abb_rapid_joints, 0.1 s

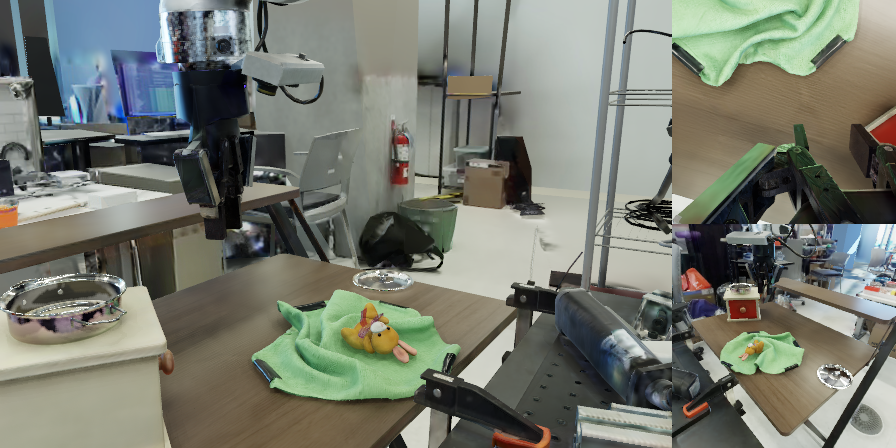R joints 8 30 3 -108 -6 136 -6, 619 113 163, -2 -4 -100, -36 93 -3, 34. Camera 161 548 315, 56 -79 -24, -82 -58 0
MoveAbsJ [7.8,29.6,3.1,-107.5,-6.1,135.7,-5.6], vmax, fine, tool0;
g_MoveTo 33.8;

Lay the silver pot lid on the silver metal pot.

MoveAbsJ [0.8,26.9,3.0,-113.8,-3.1,140.9,-15.2], vmax, fine, tool0;
g_MoveTo 33.9;
